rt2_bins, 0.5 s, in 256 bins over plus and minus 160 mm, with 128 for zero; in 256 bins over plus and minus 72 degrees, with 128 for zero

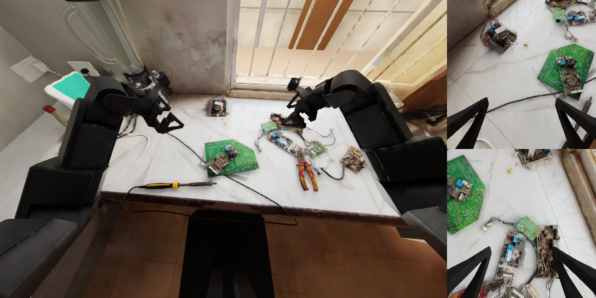R 572 -217 145, 29 42 -86, 90 -41 10, 91. L 532 200 173, 38 -49 -79, -79 -61 0, 99. Base. Camera 218 24 492, 50 0 -87, 1 -100 0

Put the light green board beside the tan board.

0 154 131 91 109 139 186 52 128 128 128 128 128 128 3 128 128 128
